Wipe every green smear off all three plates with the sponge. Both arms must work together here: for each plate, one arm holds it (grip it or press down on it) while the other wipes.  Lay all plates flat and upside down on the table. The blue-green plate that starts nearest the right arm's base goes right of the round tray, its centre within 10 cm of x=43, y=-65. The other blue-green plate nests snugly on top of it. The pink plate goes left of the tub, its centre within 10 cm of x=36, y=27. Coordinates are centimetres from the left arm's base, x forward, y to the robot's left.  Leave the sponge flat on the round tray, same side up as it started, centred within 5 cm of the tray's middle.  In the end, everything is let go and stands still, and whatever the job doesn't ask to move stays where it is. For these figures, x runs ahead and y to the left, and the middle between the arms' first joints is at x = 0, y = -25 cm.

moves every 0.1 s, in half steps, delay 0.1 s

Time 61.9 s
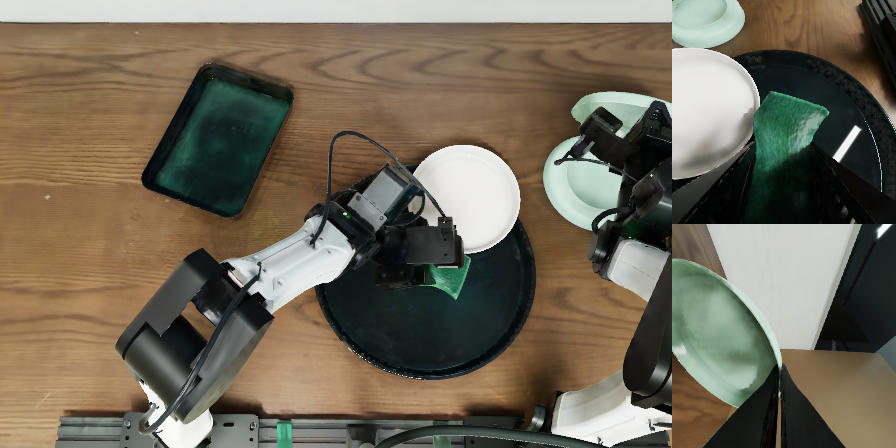C570 R614678360534506594502400506003 L535714308566575495492500400052

R505478491505504497498
R505480491504504498498
R504480493
R502480494
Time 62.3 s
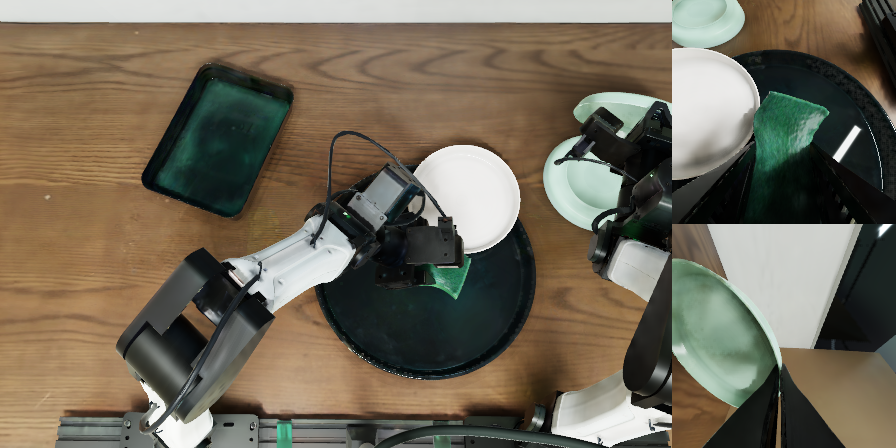C570 R615678360536506593501400506003 L535714308566575495492500400052

R500482494
R498488496
R498496499
hold
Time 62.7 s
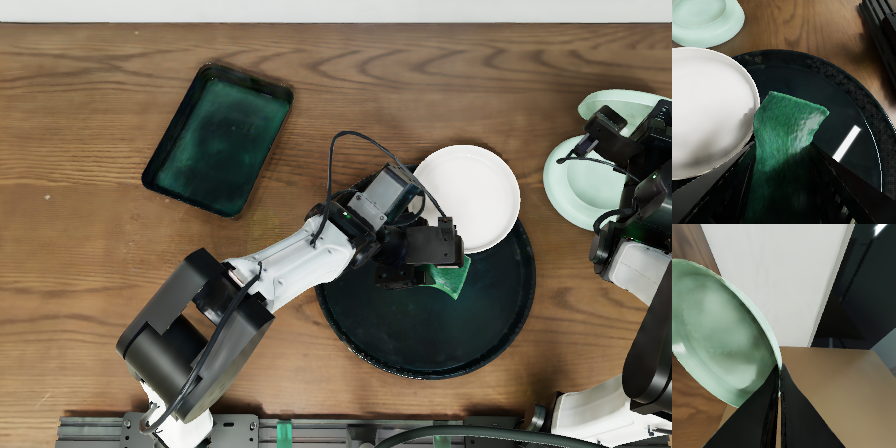C570 R615676359536504593500400504003 L535714308566575495492500400052

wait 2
R500508506503498500498 L494518495499498502500
R504514511 L488536490497498503500
R506528518506498500498 L486552488
R507552525 L482572481492498506500
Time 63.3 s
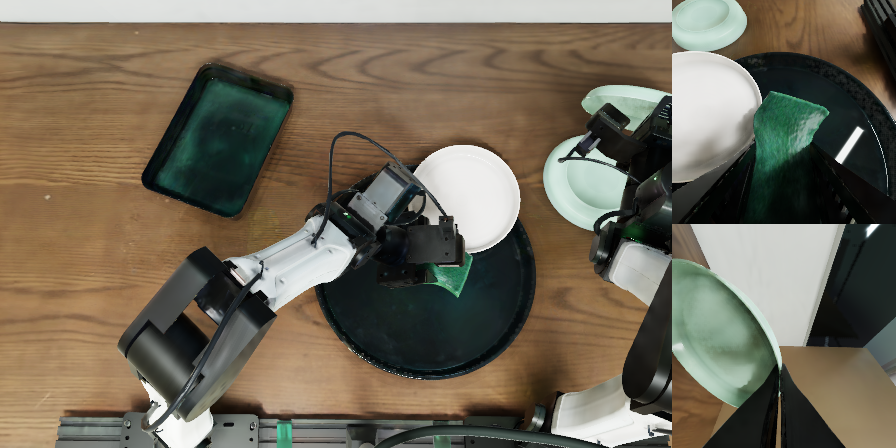C570 R616674359536499593498400499003 L536715309567574496492502400052

R506560521497496503498 L482572481492498506500
R502550515 L482564481492498506500
R501540511 L483546483493498505500
R498546509 L485536484495498506500
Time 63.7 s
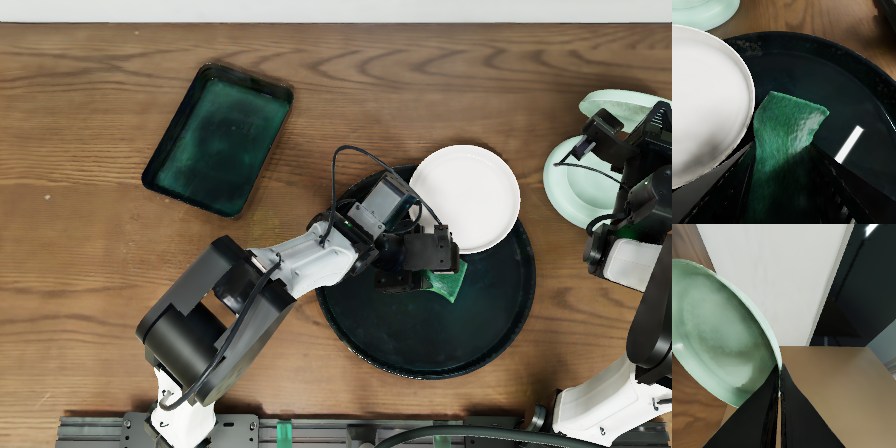C570 R617679361537498593498400499003 L536723308566575495492501400052

R498546506 L489520491497498503500
R496546505496498505498 L497508497499498502500
R496538505496498505498 L495506496
R496534505495496503498 L495506496
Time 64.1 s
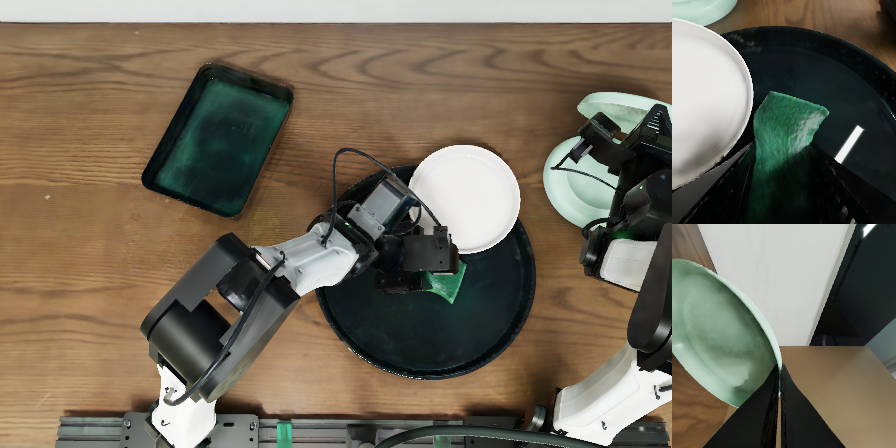C570 R617682361537497593498400498003 L536724309566575495492501400052

R495532506495496503498 L495506496
R495530506496496505498 L495506496
R495530506496496505498 L495506496
R495530506495496503498 L495506496
